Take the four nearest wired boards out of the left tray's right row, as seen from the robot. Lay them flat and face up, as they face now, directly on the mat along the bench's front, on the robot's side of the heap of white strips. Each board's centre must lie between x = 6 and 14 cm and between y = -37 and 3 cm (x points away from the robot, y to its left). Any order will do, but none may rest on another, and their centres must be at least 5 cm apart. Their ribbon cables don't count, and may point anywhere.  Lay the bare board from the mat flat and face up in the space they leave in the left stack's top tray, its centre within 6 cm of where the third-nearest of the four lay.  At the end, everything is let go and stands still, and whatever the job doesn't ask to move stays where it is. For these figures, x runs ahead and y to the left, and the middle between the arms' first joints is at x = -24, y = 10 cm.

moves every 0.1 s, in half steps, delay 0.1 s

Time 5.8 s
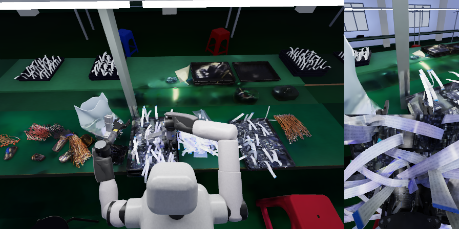C551 R497749370501598481499519598058e557653341 L417721419523525594597503475071e415746288

R501512497
R501512497
R501512497
R501512497
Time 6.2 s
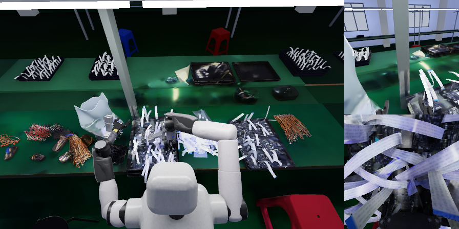C551 R497750370501598481499519598058e557654341 L417721419523525594597503475071e415746288

R501512497
R500500500
hold
hold
hold
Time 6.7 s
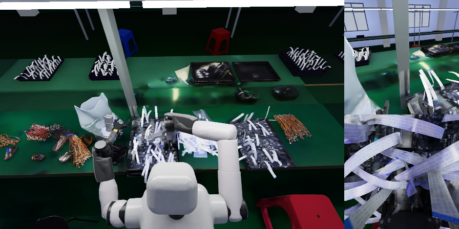C551 R497751370501598481499519598057e557654342 L417721419523525594597503475071e415746288

R500502500500500500472
R500502500500500500472
R500502500500500500482
R500500500500500500490
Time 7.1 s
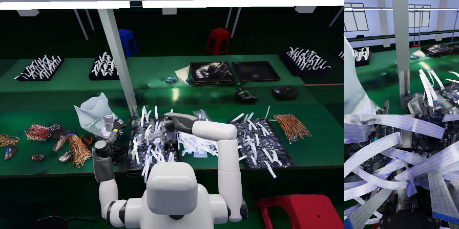C551 R497751370501598481499519598040e557654342 L417721419523525594597503475071e415746288

R500500500500500500490
R500500500500500500490
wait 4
R498482501
R498462501
R512430504
R525410503504500500490
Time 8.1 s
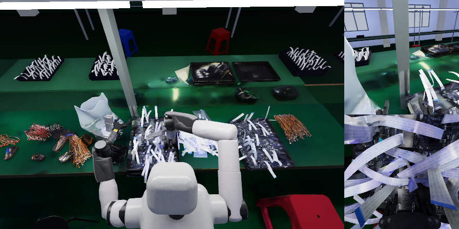C551 R497746370501598480499520598040e558652340 L417721419523525594597503475071e415746288

R567438500508500502490
R601476490510500501490
R620498483507502500490
R617498480508502502490
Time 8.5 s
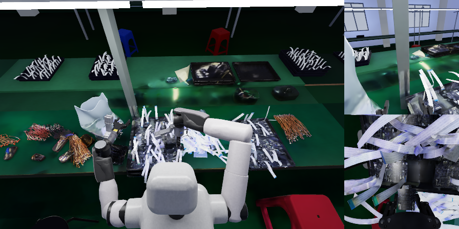C551 R511738369501599485498515599040e570644334 L417721419523525594597503475071e415746288

R619500481508502502490
R617502480507500500490
R612512478507500500490
R611520477507502503490e606536439
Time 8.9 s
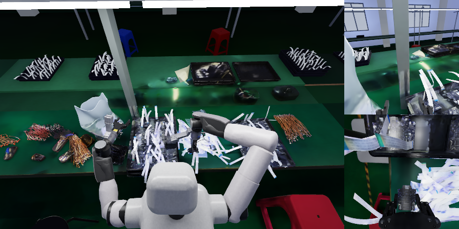C551 R535739365501600490498510599040e591643324 L417721419523525594597503475071e415746288

R607532474506502501490e608556438
R601542469502504503490
R598550464502502503490
R598548468e581570422
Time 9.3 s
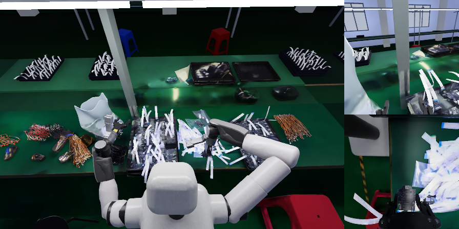C551 R557746361501600495498505600040e609652312 L417721419523525594597503475071e415746288

R593550471504502502490e575584421
R587556468503504505490
R559564474
R534566486
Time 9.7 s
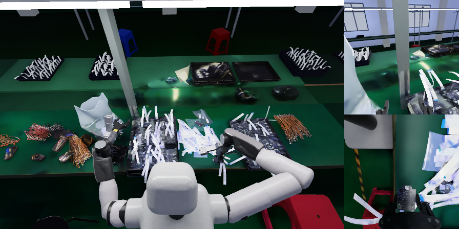C551 R576757356501600498498502600040e622665298 L417721419523525594597503475071e415746288

R515552493e512544492
R504536491e510538496
R496526493
R500524496
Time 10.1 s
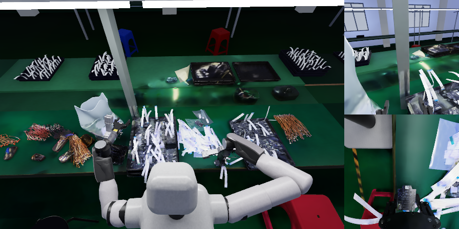C551 R579766355500600498498502600040e624672296 L417721419523525594597503475071e415746288

R500512500500500500514
R500504500500500500514e502512496
R498500501500500500511e502510496
hold
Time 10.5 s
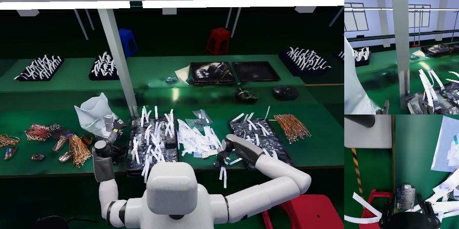C551 R579768355501600498498502600052e624673297 L417721419523525594597503475071e415746288

hold
hold
hold
hold
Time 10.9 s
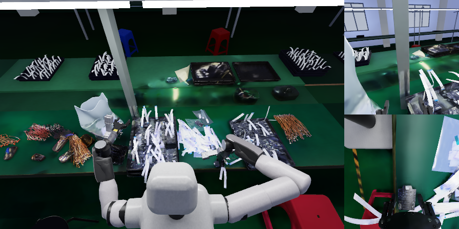C551 R579768354500600498498502600053e624674296 L417721419523525594597503475071e415746288

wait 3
R502482499
R502464499
R475442506
R452430510498500501500e491484523
R421440517496498500500e472468560
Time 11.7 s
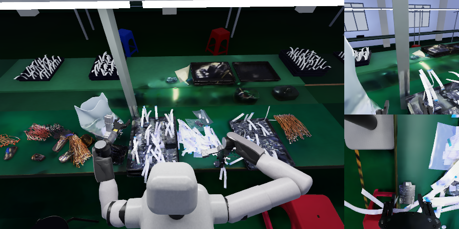C551 R576760354500600496500504600053e623672297 L417721419523525594597503475071e415746288

R400458518494498502500
R396468516493496497500
R396468516493496497500
R395468517493496500500
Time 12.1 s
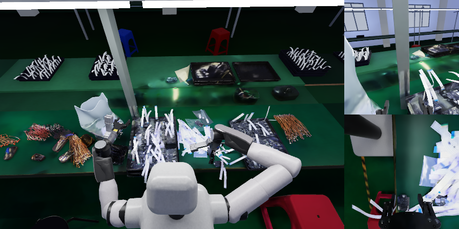C551 R557751357500600492500508600053e615665311 L417721419523525594597503475071e415746288

R393468518493498500500e416450577
R395468517492498498500e408446571
R401466523495496496500
R396468519494498499500
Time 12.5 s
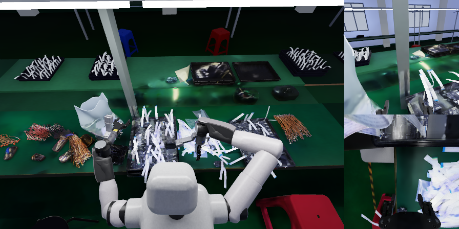C551 R538745360500599486500514599053e602658325 L417721419523525594597503475071e415746288

R391472515490498499500
R397482509494498499500e399470538
R402492506e406470527
R435496506
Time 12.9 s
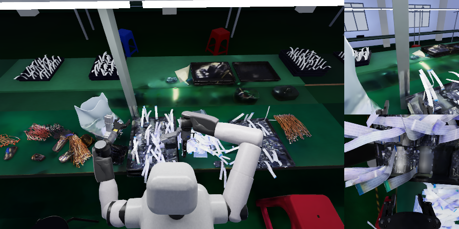C551 R515739362499598480499520598053e582653336 L417721419523525594597503475071e415746288

R456500505
R478502502
R492504498e487490499
Re493488497
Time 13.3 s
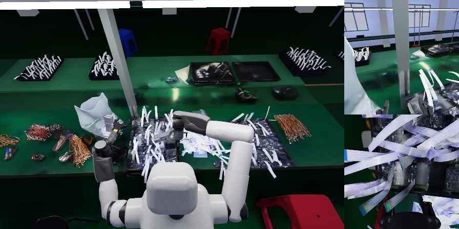C551 R507739363500598481499519598053e573651338 L417721419523525594597503475071e415746288

hold
hold
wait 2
R483502499
R468506499
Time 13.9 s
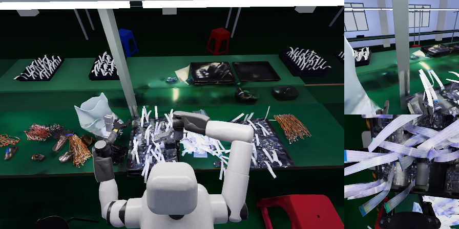C551 R507739363501598481499519598053e573650337 L417721419523525594597503475071e415746288

R458520498
R458528498e453500508
R463530495e454494506
R481520503
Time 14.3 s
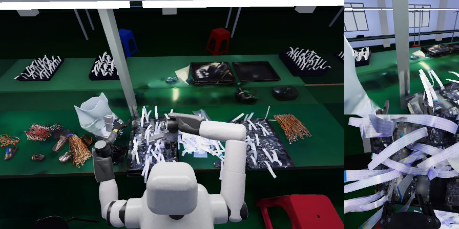C551 R499743362500598481499519598053e566651340 L417721419523525594597503475071e415746288

R490518504
R496522500
R499522498
R499520498e488496500
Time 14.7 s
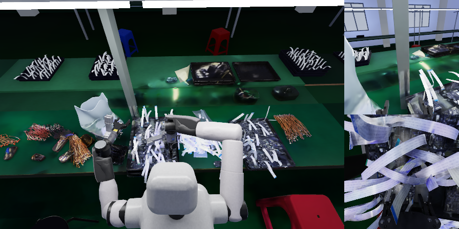C551 R497746363501598482498518598053e562652340 L417721419523525594597503475071e415746288

R499516498e486492497
R502512503
R502512503
R501514502
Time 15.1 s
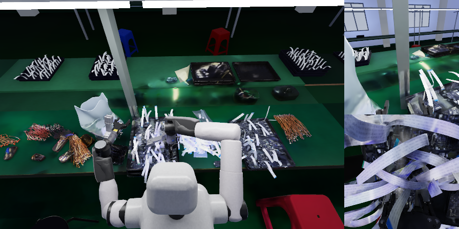C551 R496749363501598482498518598053e560652340 L417721419523525594597503475071e415746288

R502512499498500501477
R500506500498500501477
R500502500500500500484
R502502499500502500490
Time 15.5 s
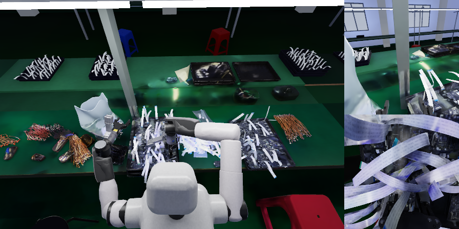C551 R496751363500598481498519598040e560652341 L417721419523525594597503475071e415746288

R502502499500500500490
R502502499500500500490e496494498
hold
hold
